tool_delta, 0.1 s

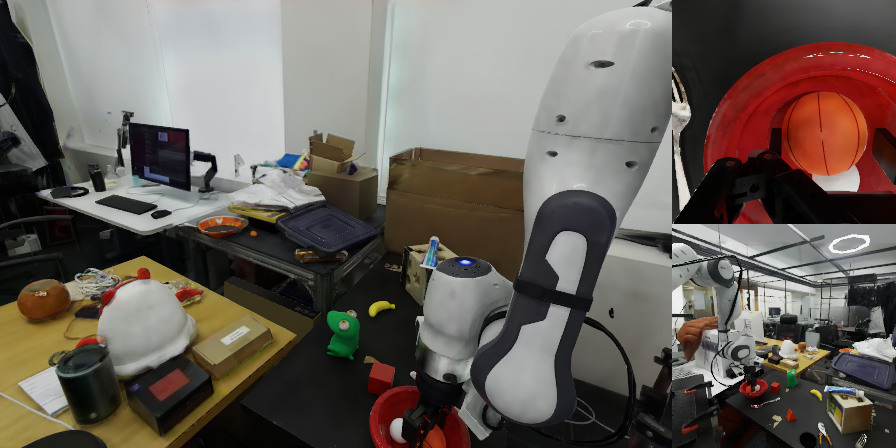R 176 558 400, -1 100 0, -76 0 -65, 68. Camera 610, 1 37 93, 100 -2 0

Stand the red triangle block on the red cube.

R491467456502501503499
